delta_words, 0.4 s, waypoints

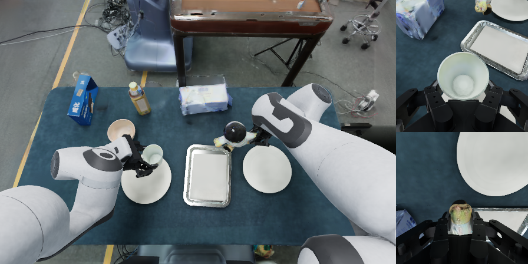R 220 782 318, -34 94 0, -3 -1 -100, 30. L -178 774 229, 54 79 29, 48 0 -88, 68. Camera 905, 0 92 40, 100 0 0

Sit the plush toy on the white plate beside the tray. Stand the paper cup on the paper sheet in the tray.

R right 101 near 74 tipaway 0 close 30 L right 135 down 8 near 66 cw 27 open 1
